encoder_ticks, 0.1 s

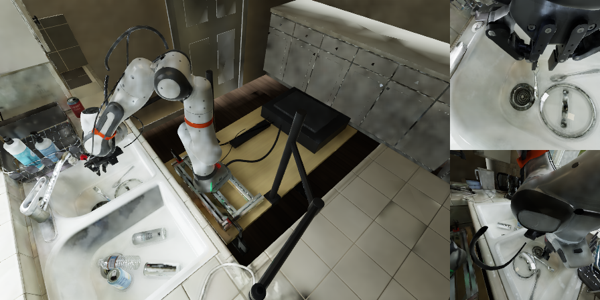R joints -1 -7 -37 -147 18 155 18, 409 -289 17, 32 3 -95, -90 -29 -31, 27. Camera 321 574 918, -41 -50 -77, -77 63 0
2032,1964,1629,373,2257,3810,2252,27

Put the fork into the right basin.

2023,1954,1633,366,2233,3782,2275,26
